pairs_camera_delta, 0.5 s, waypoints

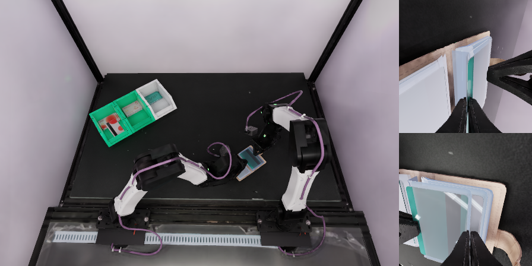R 247 87 1026, -24 67 70, 75 -32 58, 0. L 193 126 1008, 73 -16 67, 40 -68 -61, 1. Camera 956, -2 -51 -86

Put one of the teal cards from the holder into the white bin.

R: position x=+2 y=+3 z=+4 rotation rx=-0.3 ry=+0.4 rz=-0.4 | L: position x=-11 y=+5 z=-7 rotation rx=+3.5 ry=+4.9 rz=-2.5 grip=-1
